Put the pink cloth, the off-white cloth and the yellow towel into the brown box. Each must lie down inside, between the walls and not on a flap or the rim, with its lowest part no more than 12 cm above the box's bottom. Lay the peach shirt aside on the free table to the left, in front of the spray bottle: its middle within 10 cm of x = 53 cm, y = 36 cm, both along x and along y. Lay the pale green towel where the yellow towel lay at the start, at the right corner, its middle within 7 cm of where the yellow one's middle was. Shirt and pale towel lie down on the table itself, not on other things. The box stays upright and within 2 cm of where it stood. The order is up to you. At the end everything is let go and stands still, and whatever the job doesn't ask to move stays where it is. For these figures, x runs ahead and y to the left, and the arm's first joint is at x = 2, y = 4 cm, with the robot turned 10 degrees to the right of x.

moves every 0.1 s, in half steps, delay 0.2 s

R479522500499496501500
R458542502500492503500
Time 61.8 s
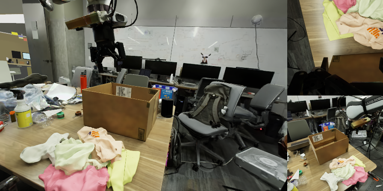C515 R468515365516599500411515542082e432430249

R458542502500492503500
R445552504502490504500
R439556505503492506500
R431564505502490507500
R442552504502492507500
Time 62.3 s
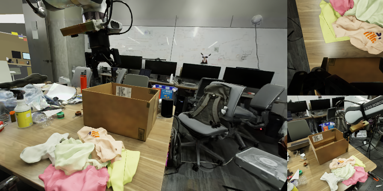C515 R461523365515599499408515537082e432430250

R439556505502492507500
R437558505502492507500
R428564505502490507500
R439554505503492506500
R439556505503492506500
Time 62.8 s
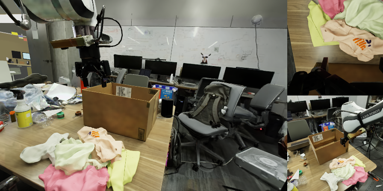C515 R452533365513599500406512531082e432430252

R437558505502494507500
R428564505502492507500
R439554505500494506500
R438556506500494506500
R435558506500494506500
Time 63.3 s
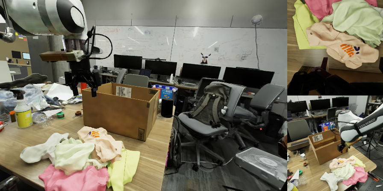C515 R441544366510599501403510524082e432430255

R430564507502494507500
R439554505500496506500
R437558505500494506500
R435560506499494507500
R427566507500492508500
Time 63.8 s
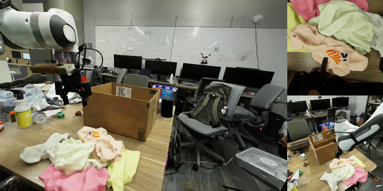C515 R430554366508600501402508517082e432430262

R439556505499496507500
R437558505500494506500
R435560506500494506500
R430562507500494506500
R439554505500494506500
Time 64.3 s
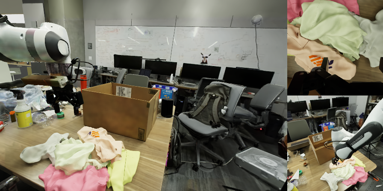C515 R420565366505600500401505511082e431431271

R446550506500496506495
R455542508500496503495
R459536509500496503500
R464530510
R468524514
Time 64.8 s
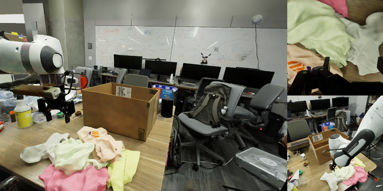C515 R410575366502600500400502505077e431433279

R474520514501498501500
R477516517
R478514515
R479512514
R479512514501498501500
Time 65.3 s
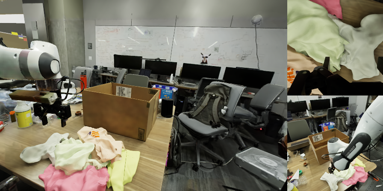C515 R405580366501600499400501503077e430435284

R482510514
R485506514
R489502515
R491500513
R494498513
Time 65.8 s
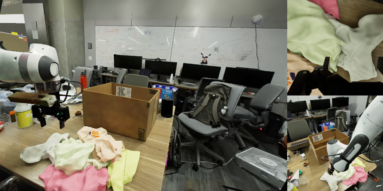C515 R403582366500600499400500502077e430436286

R492498512
R493498510
R496500507
R497500503
hold
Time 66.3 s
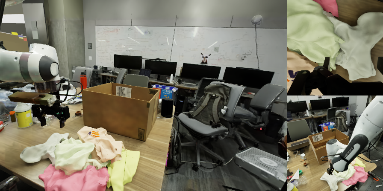C515 R403582367500600500400500502077e430436287

hold
hold
hold
R501530499
R500560500
R500578497
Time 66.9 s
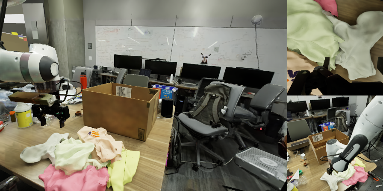C515 R402582368500600500400500502077e430437288

R503596497
R504602498
R506602503
R503582506
R503572508
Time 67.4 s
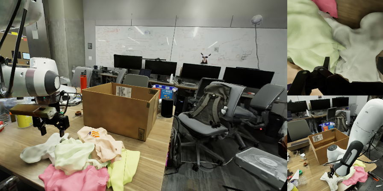C515 R402595366500600500400500502077e430442298

R505562510
R506554511
R508546510
R507540507
R507528507
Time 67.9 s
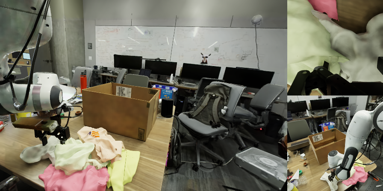C515 R401608366499600500400499502077e428449308

R507522507
R510520507
R510520507
R510520504
R510518504
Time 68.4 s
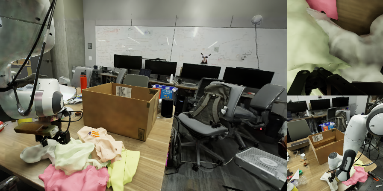C515 R401613367499600500400499502077e427453312

R509518502
R511516502
R511516502
R510516501
R510516501
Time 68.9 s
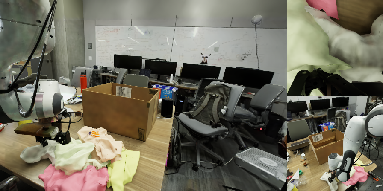C515 R401614367499600500400499502077e427454313

R510516501500500497488
R510516501500500497488
R510516501500500497489
R511518499
R511518499
R511518499
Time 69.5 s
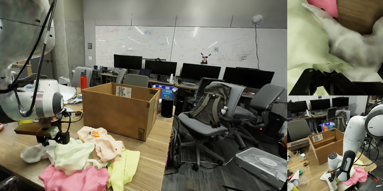C515 R401614368499600501400499502066e426454312

R511518499
R511518499
R511518499
R511518499
R513518498
R513518498
R513518498
R513518498499500499460
R513518498499500499460
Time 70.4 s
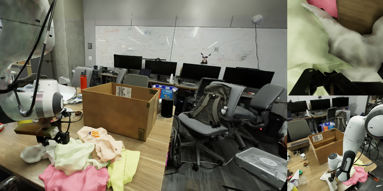C515 R401614368500600501400500502066e426454312

R513518498499500499460
R510518498499500499460
R510518498499500499460
R510518498499500499460
R510518498
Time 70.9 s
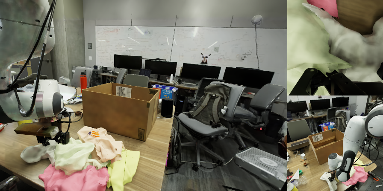C515 R401614368500600501400500502063e426454312

R510518498
R510518498
R510518498
R510518498
R510518498
R510518498
R511518497
R511518497
R511518497
R511518497
R511518497
R490502499
R470486500
R439454502
R414424500
R431382505498504496490
R461346511501508496490
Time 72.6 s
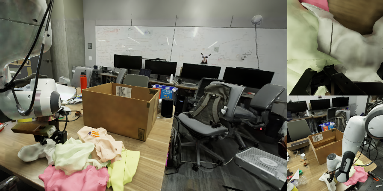C515 R395612369499600502400499501063e425453311

R506322514504510496490
R526360504501508496490
R542360498501508499490
R551362492501506499490
R553348492501506499490
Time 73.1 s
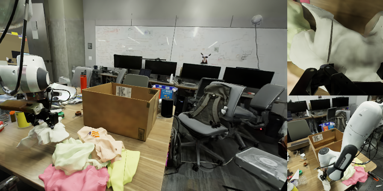C515 R387590374500600505400500505063e424443298

R555332493501506499490
R552324493503506500490
R549322496503504500490
R548324500504504501490
R550332513504504501490
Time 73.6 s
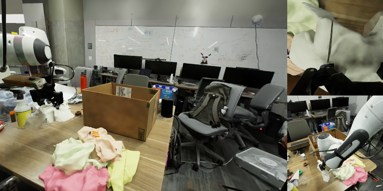C515 R394564379502600508401501512063e428434281

R554338524504504501490
R559354548506504500490
R564368566507504501490
R561402576506502503490
R558430576504500501490
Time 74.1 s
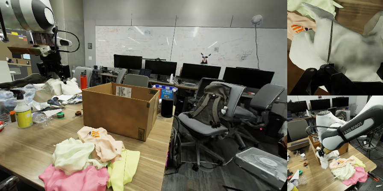C515 R403534386504599515402501519063e430431267

R552452577503498500490
R539474562
R539484567499496499490
R541490574500496497490
R547490585501498496490
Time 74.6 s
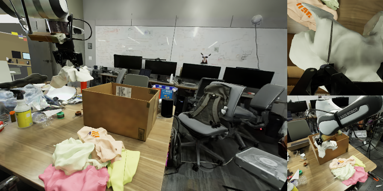C515 R411521400504598522403499523063e431431270

R541492572
R541494577501496499490
R541496580501496499490
R546496590504496498490
R541496577
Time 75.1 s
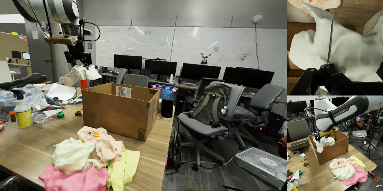C515 R417520413506597524403500525063e432434280

R540498581504496498490
R540498587506496497490
R545496597506496497490
R538496583506496497490
R540498587506496497490
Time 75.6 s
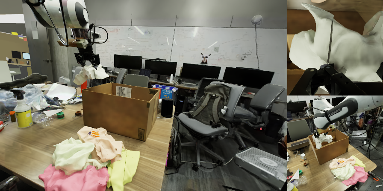C515 R424520426508596527404500527063e433438290

R542500591506496497490
R545498597507496498490
R540498584506494497490
R541506586506494497490
R541514588506494497490
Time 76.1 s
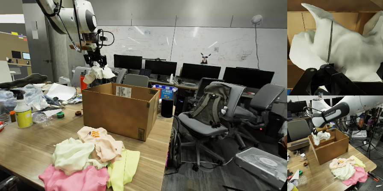C515 R430521440509595531404500529063e435444301

R543518595506496497490
R537516582504496498490
R537530579503494497490
R537542576503494497490
R538552577501494496490
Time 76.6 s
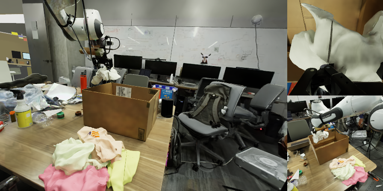C515 R436524454510593534405499531062e436453312

R532544566501494496490
R529554558500494497490
R525564550499494499490
R524574545499494499490
R520560537499492499490
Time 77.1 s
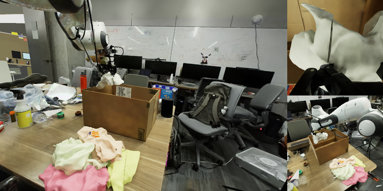C515 R440535464511593535405500532062e437464321

R517564532499492499490
R514568526499492499490
R512578522497492500490
R511564518499492499490
R511568515499492499490
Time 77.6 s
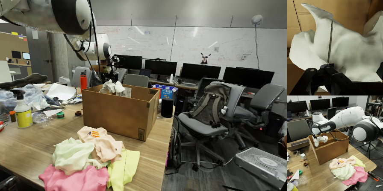C515 R442550467511594532405500532062e438473327

R511572512497492500490
R512580511496492499490
R511564512497492500490
R512568514497492500490
R511572512497492500490
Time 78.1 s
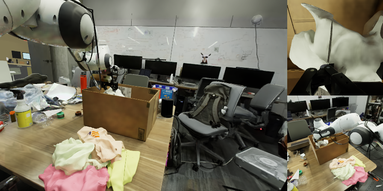C515 R442565468510595529405500532062e438481331

R511580512497492500490
R509566514497492500490
R508562515500492500490
R509552517500492500490
R508546515500492500490
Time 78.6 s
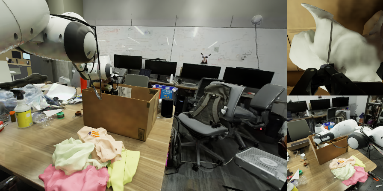C515 R442580467509596526405501532062e438490334

R509540514500492500490
R508532512500492500490
R508520512500492500490
R506514511500492500490
R506510511500492500490
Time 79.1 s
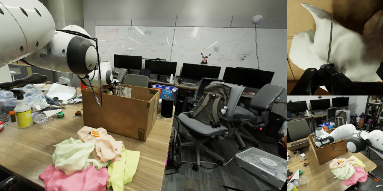C515 R443590468509597524405501532062e438498335

R505510510500492500490
R505512507499492501490
R503508506499492501490
R503506506499492501490
R503506506499492501490
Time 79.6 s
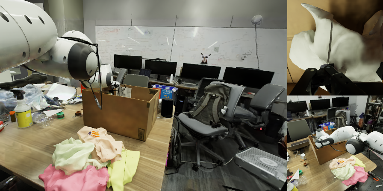C515 R443593469509597525405501532062e438502336

R502502504499492501521
R502498504497492500521
R501498501497492500521
R500498500497492500514
R500498500497492500506
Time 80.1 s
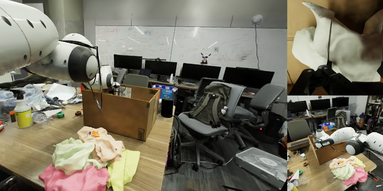C515 R443595469509596525405500532073e438504336

R500496500497492500500
R499496499497494500500
hold
hold
hold
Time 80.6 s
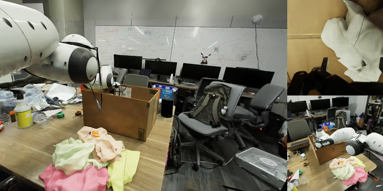C515 R443595469508597525404501529082e438505336

hold
hold
hold
hold
hold
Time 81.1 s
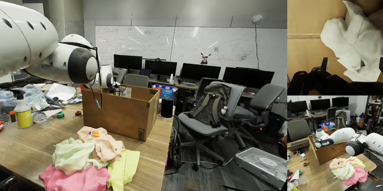C515 R443594469508597524404501529082e438504336

hold
R501468499
R500438497
R500392492503500500500
R498356485
R496334472500500500500
R495328458500500500500
R494334438497496500500
R494344420494492500500
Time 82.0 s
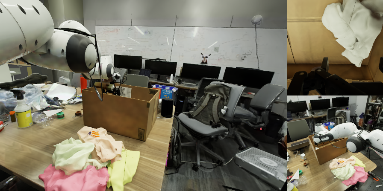C515 R444575473509595529404500529082e438494334

R497364387490484502495
R500378363487478502495
R499422378489480503490
R497450371487480502494
R493472370487478502500
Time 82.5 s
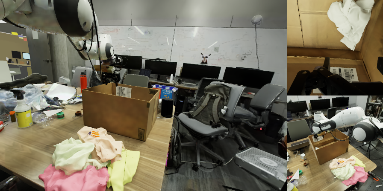C515 R445547465508595530403501523077e439472326

R493480364487474502500
R491484384490478502500
R495486383493478502495
R494490379492476500495
R495494371492472500500
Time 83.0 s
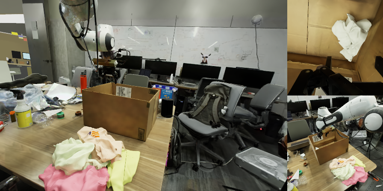C515 R446540448503597523401501511071e442456314

R494494390494476500500
R495494386494476500494
R495496383496476499494
R496498373494472497495
R496498391496478499500
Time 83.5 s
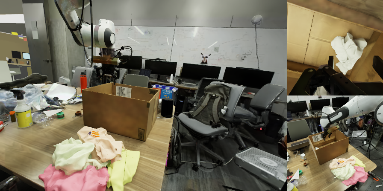C515 R447540434499598518400500498063e443448305

R496498388497476497495
R497502384496474496495
R499506375494472497495
R497504393496476496500
R500514392496474496500
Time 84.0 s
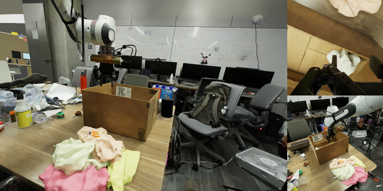C515 R448540418497599513401499484055e442441295

R501526391494470495500
R502536384494466495500
R502530405497474494500
R503540413498472496494
R503552419500470494494
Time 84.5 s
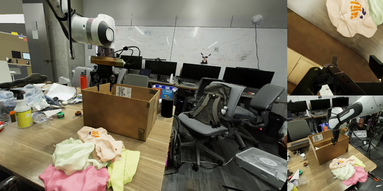C515 R450544403496600507405498468054e441437287

R504566418498466493495
R504582423498464493500
R508588432498464493500
R510588441501464493500
R509574454501470493500
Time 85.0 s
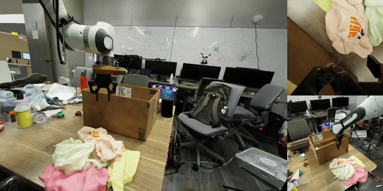C515 R451554392496600502412497452048e441436285

R509568463502472491500
R508560470502474491500
R507554474502476491500
R506548476501480493500
R506542478501482493500
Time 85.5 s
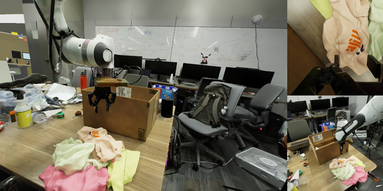C515 R452567386496600500421497439048e442437287

R507536480503484494500
R506530481504486493500
R506528481504488493500
R505526480504488493500
R503526481503488494500
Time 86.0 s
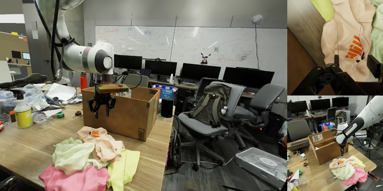C515 R453573384497600499425497434048e444438290

R505522483503488494500
R503516484504490496500
R504510487504492496500
R504508487504492496500
R502506486504494496500
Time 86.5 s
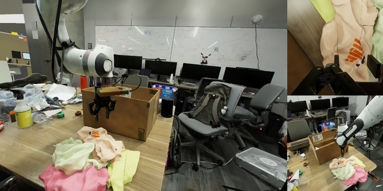C515 R453576384498600498427497431048e444439291

R501506487504494496500
R499504486504494496500
R497500489
R497496492
R498492496
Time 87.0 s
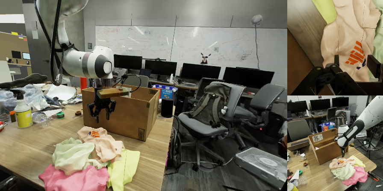C515 R454578382499600500430499429048e445439291

R500490497
R501492499
R501496499
hold
hold
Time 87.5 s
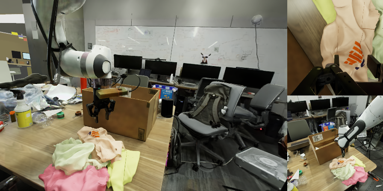C515 R453577382500600501430501428048e444438290

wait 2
R499532501
R496562502
R497576503
R497598506
R500608508
R503608511
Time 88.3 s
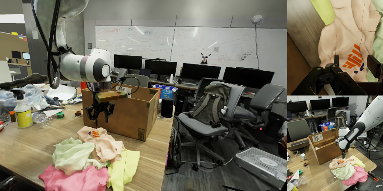C515 R453582381500600501431501428048e445440292

R502588513
R501578514
R501566520
R501558523
R503554521
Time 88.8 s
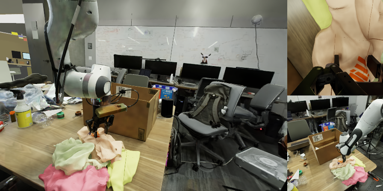C515 R453597379499600500431500428048e449446301

R503548521
R504540520
R504536520
R504534520
R505534518
